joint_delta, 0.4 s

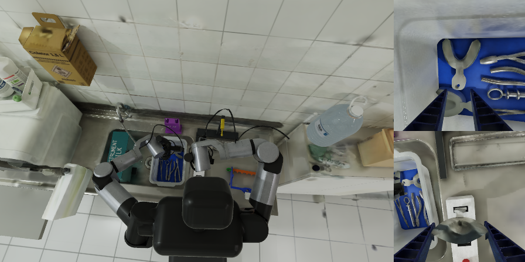R joints -111 -42 79 -116 -92 82 20, 305 -11 252, 24 -1 -97, -15 -99 -3, 74. L joints -55 63 -61 -102 71 61 129, 395 183 72, 15 -25 -96, -99 2 -16, 37. Camera 53 12 1326, 37 0 -93, 2 -100 1

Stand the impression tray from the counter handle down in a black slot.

R502502503488507498515459 L500500500500500500500501
